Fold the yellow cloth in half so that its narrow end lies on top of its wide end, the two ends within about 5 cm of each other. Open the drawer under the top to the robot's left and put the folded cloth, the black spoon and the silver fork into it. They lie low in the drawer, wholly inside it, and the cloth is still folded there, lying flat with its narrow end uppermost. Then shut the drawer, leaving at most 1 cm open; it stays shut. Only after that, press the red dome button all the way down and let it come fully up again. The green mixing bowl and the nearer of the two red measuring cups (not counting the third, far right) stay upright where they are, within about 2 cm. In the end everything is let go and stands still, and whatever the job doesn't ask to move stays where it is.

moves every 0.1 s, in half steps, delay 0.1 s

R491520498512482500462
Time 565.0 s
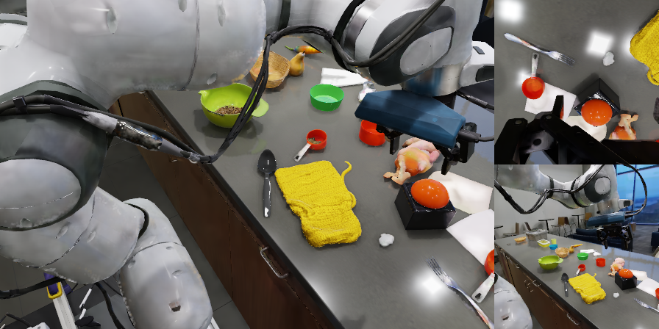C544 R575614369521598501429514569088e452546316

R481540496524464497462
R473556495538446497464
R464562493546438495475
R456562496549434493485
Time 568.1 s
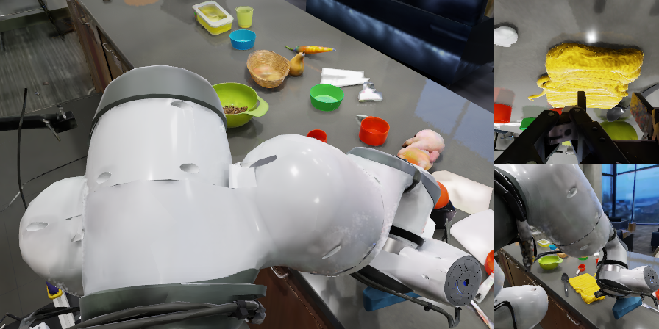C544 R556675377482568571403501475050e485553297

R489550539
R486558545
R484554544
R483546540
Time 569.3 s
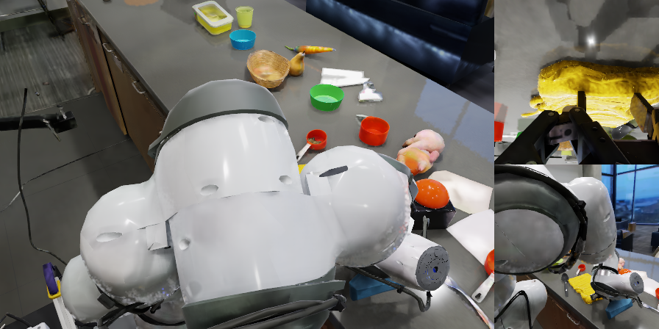C544 R554688388482569570403501474050e498558298

R494502503
R494502501
hold
hold
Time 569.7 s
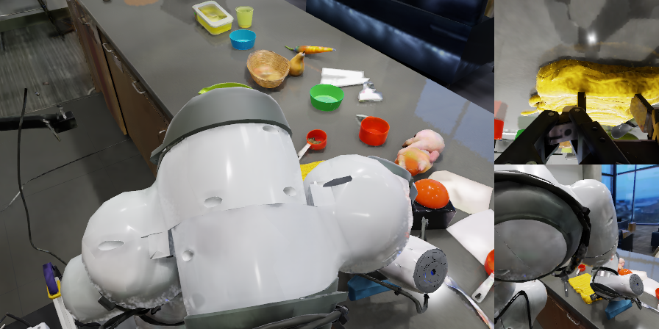C544 R554688389482568571403501475050e499559297

hold
hold
hold
hold
hold
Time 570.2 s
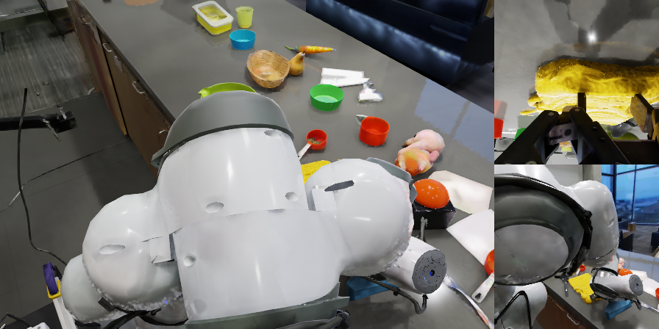C544 R554688389482568571403501475050e499559296

hold
hold
hold
hold
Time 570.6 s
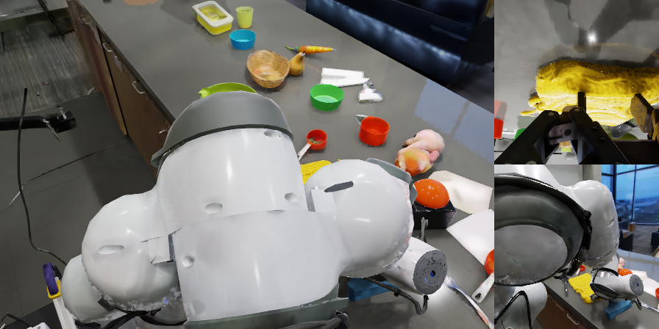C544 R554688389482568571403501474050e499559296

hold
hold
R498498502498500502460
R500498502498500502460
R500498502498500502460
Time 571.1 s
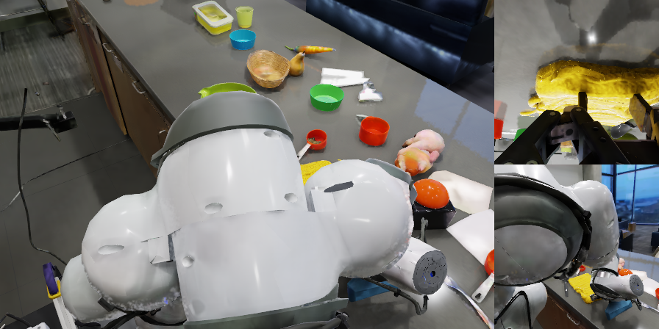C544 R554688389482568571403501474043e499559296

R500498502498500502462
R500498502498500502472
R500498502498500502483
R500498502498500502484
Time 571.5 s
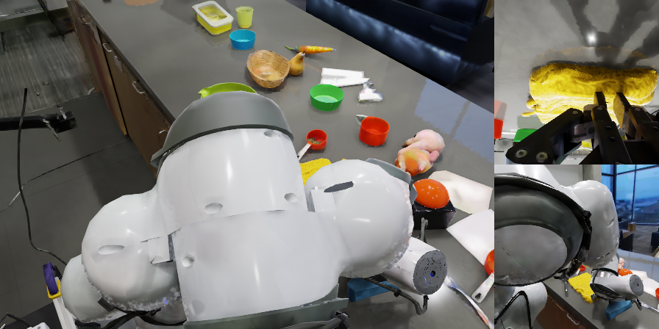C544 R554688389482568571403501474016e499559296

R500498502498500502484
R500498500500500500484
hold
hold
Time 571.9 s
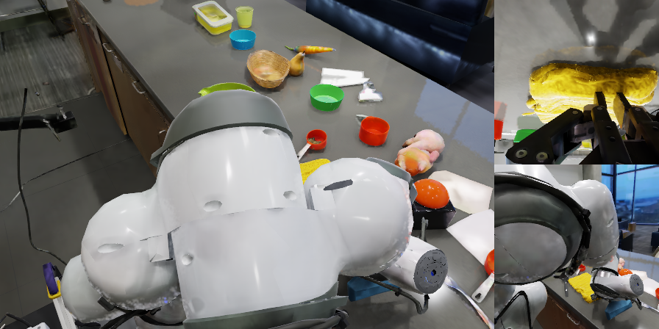C544 R554688389482568571403501475016e499559296

hold
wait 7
R496474513489500498490
R494450523477500494490
R488436535464500491490
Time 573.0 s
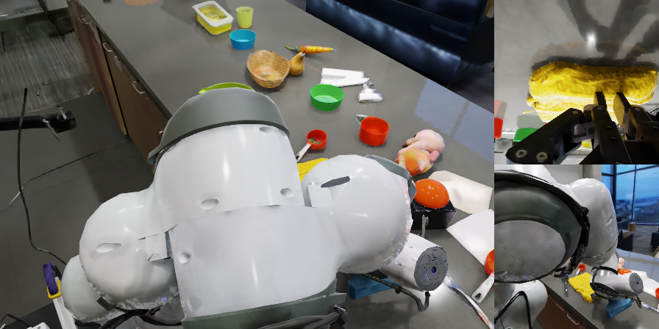C544 R554685390482569571403502474016e497558298

R482440534451500491490
R475456531443502491490
R475462531441502491490
R477462539441504489490
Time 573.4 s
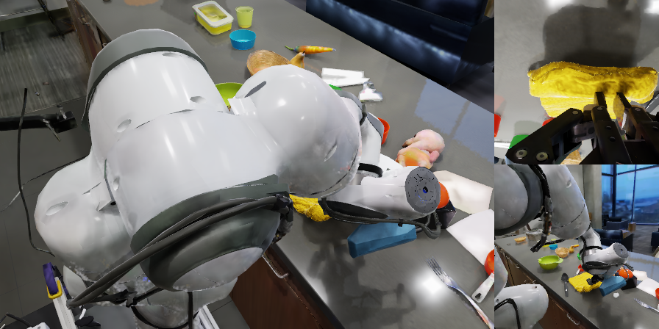C544 R552673398486582555404502473016e484549309

R483454548442506487490
R488450565438506485490
R490452577436506484490
R492464587431506481490
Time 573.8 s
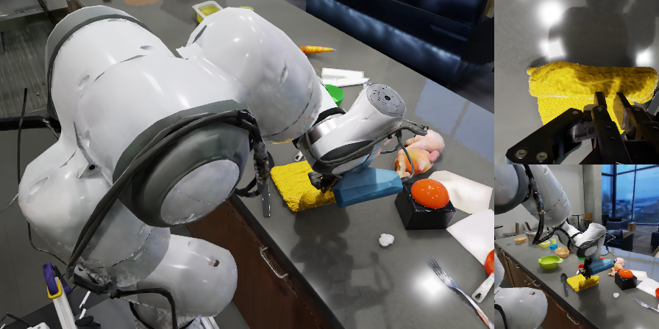C544 R546666408493597523404500472016e477546321

R496478594429506479490
R499494592427506479490
R503506591426504477490
R505516591426504477490
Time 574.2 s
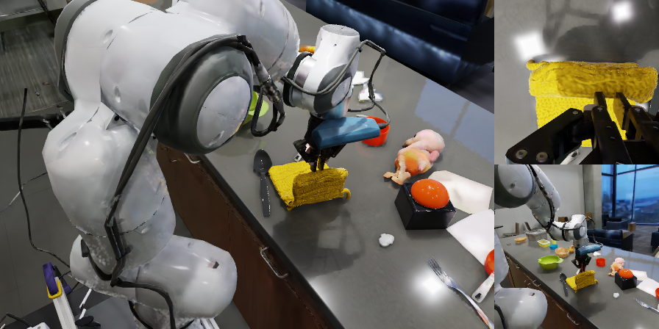C544 R542663418501600491404499472016e476547337

R505522593426504477490
R505530591426504475490
R507536590426502475490
R507540588428502475490
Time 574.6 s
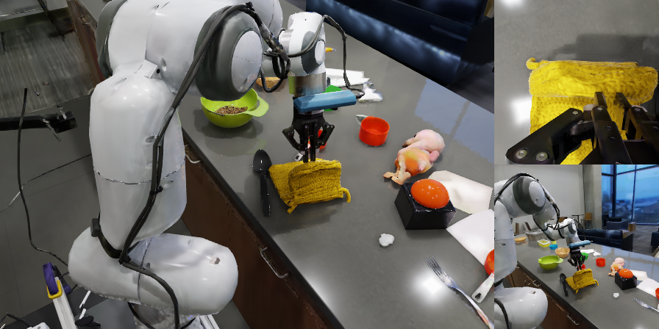C544 R540666427510589455404497473016e478555363

R508542586430502475490
R510542582443502476490
R509540578451500479490
R508536572460500481490
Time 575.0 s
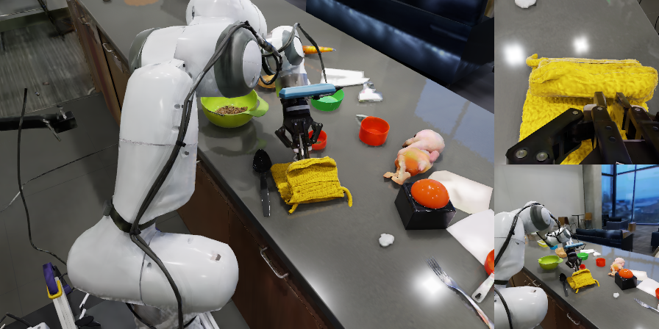C544 R538673436517567428404496474016e479576388

R505530568464500484490
R505516556477500488490
R506504544488498492490
R508494533497498494490
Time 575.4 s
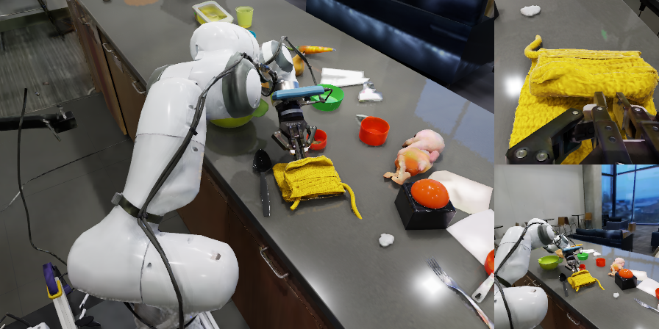C544 R538680442520552417403498475016e480596401

R510482522
R509478517502498498529
R509478513502498500529
R506486509502496500529
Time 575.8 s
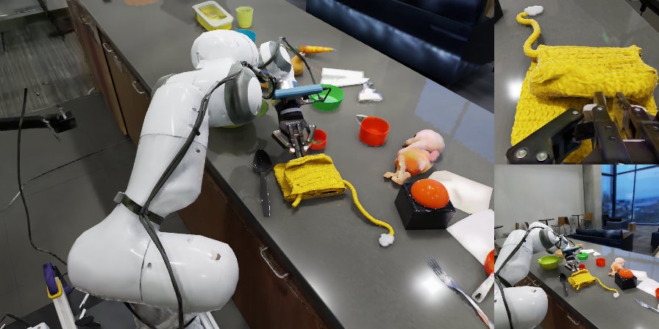C544 R538680444521551416403499475020e480601403

R503494506500498500520
R500500500498498500510
hold
hold
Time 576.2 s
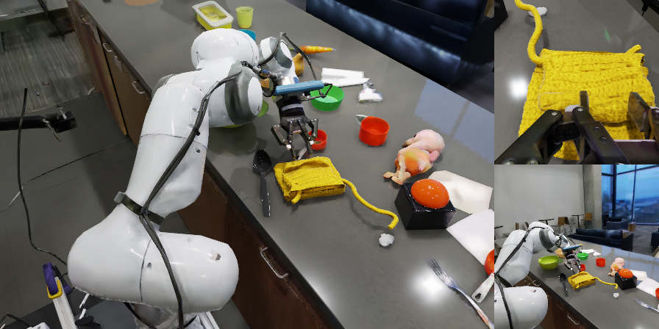C544 R539678445521552417403499475045e480601403

hold
hold
hold
hold
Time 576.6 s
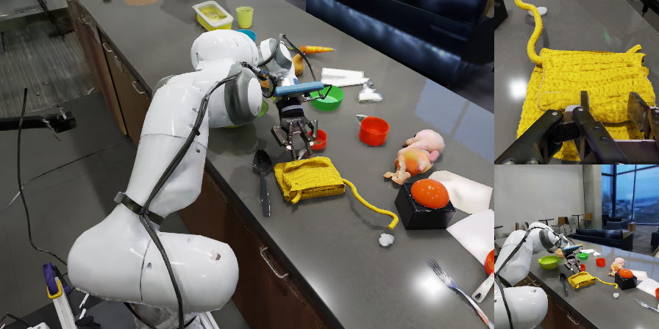C544 R539678445522551417403499474045e480601403

hold
hold
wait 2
R490482520
R482466542
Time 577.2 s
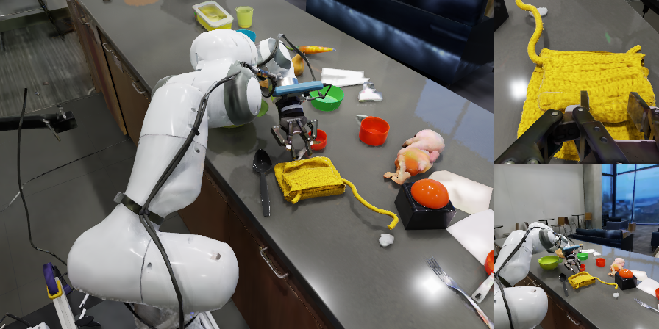C544 R539678445522551417403499474045e480602403

R450452556515492493500
R421450566530484486500
R388452552543476480489
R399460527539480480489
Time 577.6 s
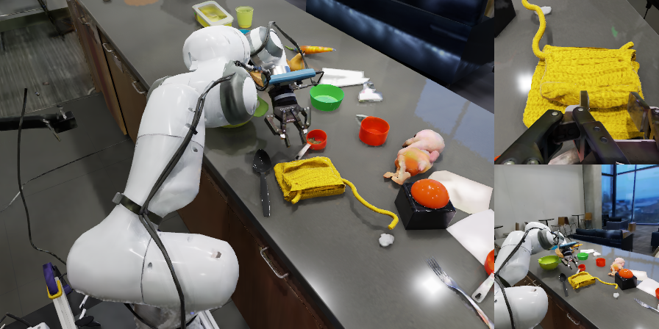C544 R532672456530557423406507468043e475597402

R378460501545480479491
R367464485551478478500
R353468477559472477500
R337470468563470476500
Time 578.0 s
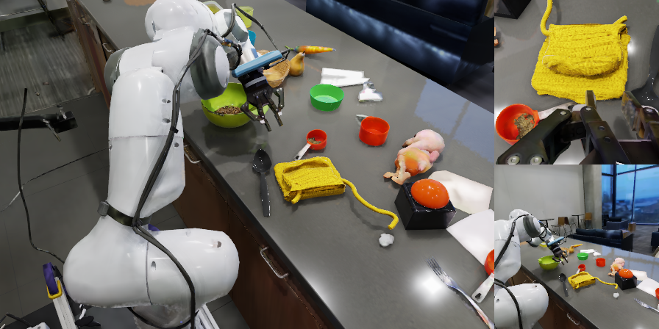C544 R516663465548567444413528459033e463578392

R331478455563468476500
R339498445561468476500
R352512451563466476500
R366520469565466477500
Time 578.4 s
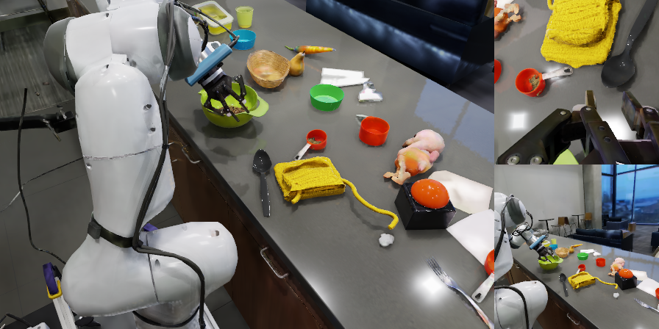C544 R495659465565570471426550456033e455562376

R372524482567466477500
R378538491564462486500
R380552499561460490500
R383580506557452499500
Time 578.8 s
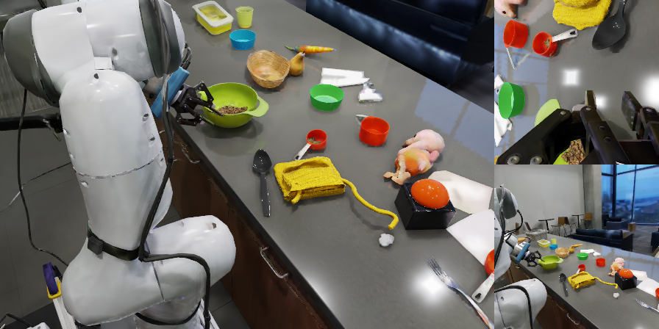C544 R476662467577563506444573461033e451555366

R384600512552448506500
R395626514547446509500
R403644516543448510500
R414662520541450511500
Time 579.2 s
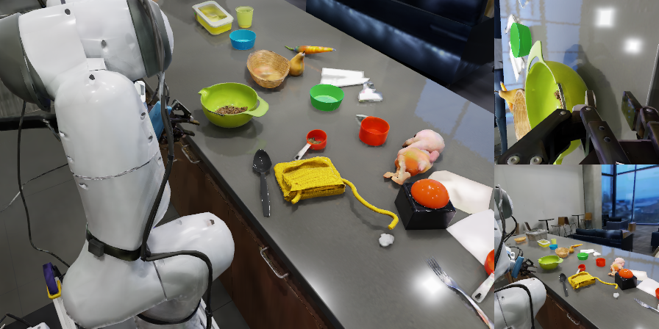C544 R461675472572554543457584466033e447557366

R419672524539452511500
R425668524534456510500
R429658524531460510500
R440626526527468511500
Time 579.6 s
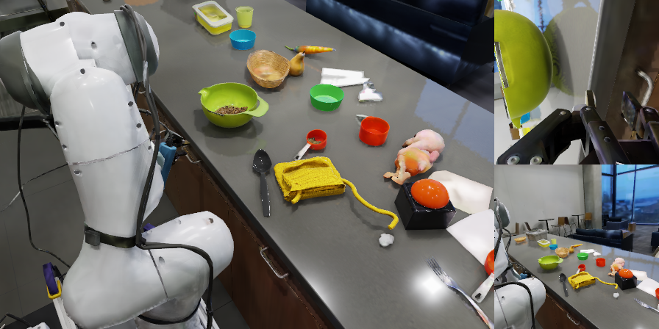C544 R451698475556544570466590472033e439567376

R446600525522476510500
R460562516514486510500
R471534508508494511500
R478514502506498511500
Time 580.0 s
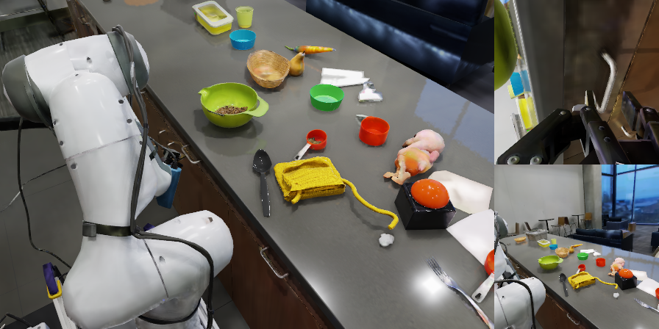C544 R446712479546537581469592475033e433578385

R484502499504500511500
R487502494504502509500
R488504492502502510500
R490504492502502508500
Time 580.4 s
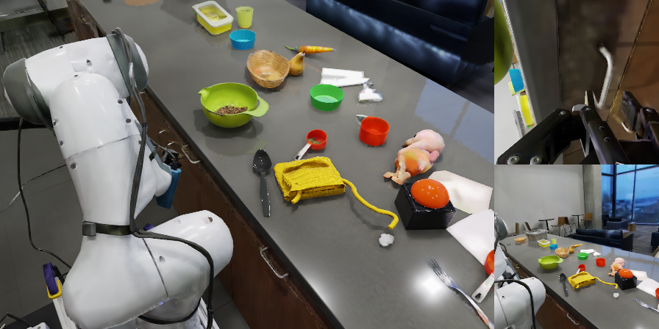C544 R445713480544537582468592477033e432579385

R494502491
R501502494
R505500495
R507500495
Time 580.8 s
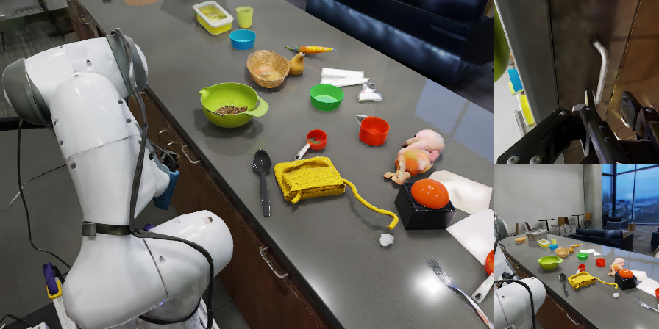C544 R443713479544537582465591478033e432579385

R505500495
R503500495
R502498498
R502496498
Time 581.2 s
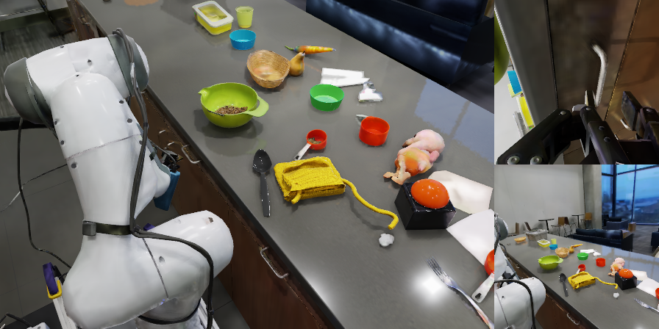C544 R444714479544537582465591477033e432579386

R500496498
R500496500
R500496500
R500496500
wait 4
R511510514
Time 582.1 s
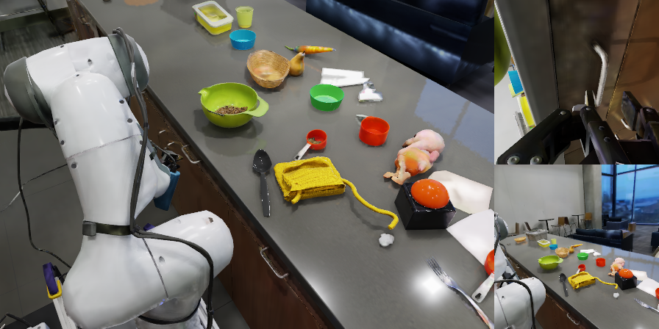C544 R444713479544537582465591478033e433579386

R522524528
R530530541
R533538553
R528544560
R522548563
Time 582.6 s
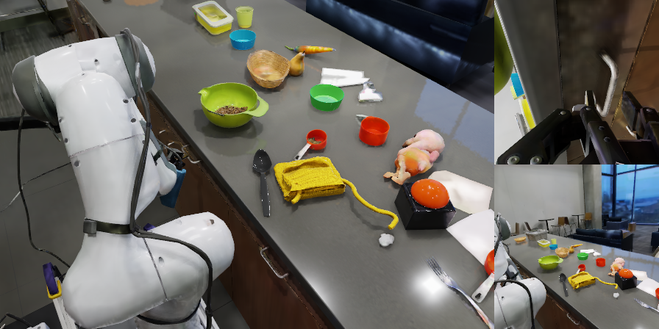C544 R449714482545536582465591478033e435580387

R511544549
R503538536
R494532523
R491526518
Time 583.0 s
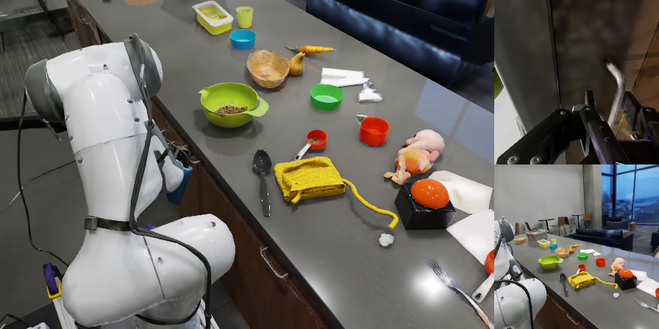C544 R452716487545536582465591479033e436583391

R491524516
R492524514
R494520513498498500467
R500516510498498498467
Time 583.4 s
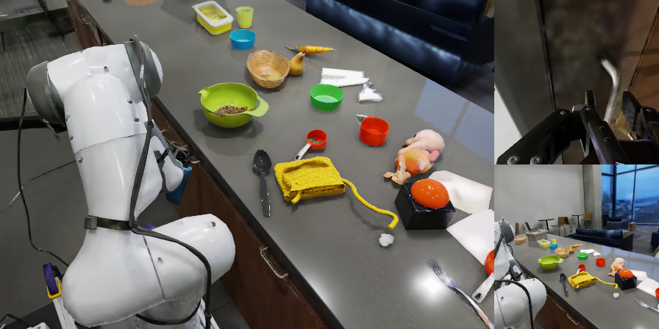C544 R451718488544537582464591478032e436585391

R501508506500498498469
R500500502500500498479
R498496500500500500489
R500500500500500500491
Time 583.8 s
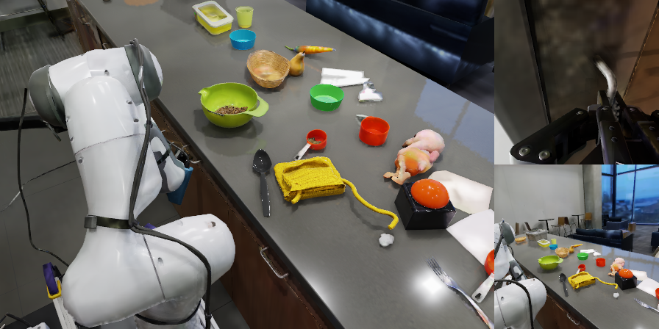C544 R451720489544537582465591477009e436587392

R500500500500500500491
R500500500500500500491
hold
R477500486
R456500472498500502491
R419500450496500509491
R384500428490500514491
R350502407487498519491
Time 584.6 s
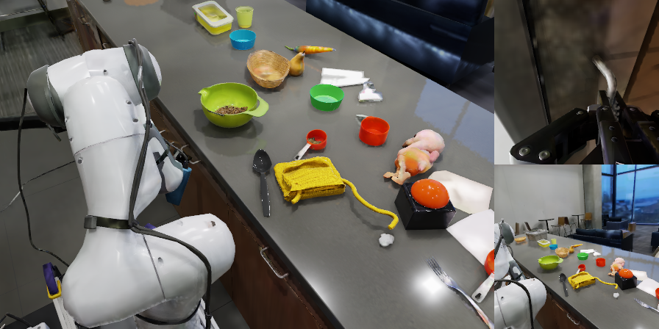C544 R449720488545538581463590478009e435586392

R329502392484496523491
R320502388483494526491
R320502388481494526491
R326502391481494526491
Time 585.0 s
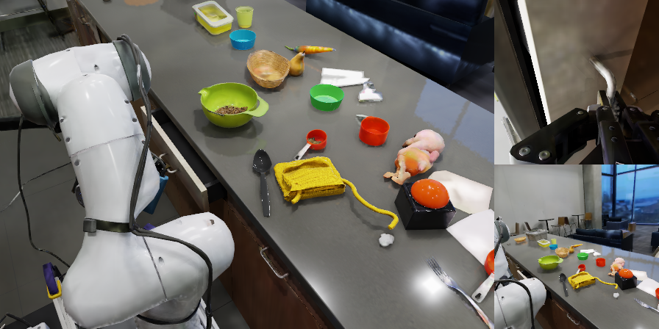C544 R430720476541546579455585474009e432582387

R333502395481494526491
R345502403483496526491
R356502409482496524491
R379502423485496519491
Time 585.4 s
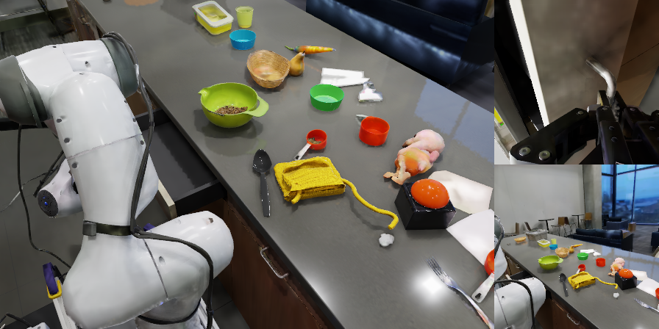C544 R408720463534556576446578468009e429578383

R400502436489496514491
R421502448492498510491
R433502458493500505491
R456502470494502503491
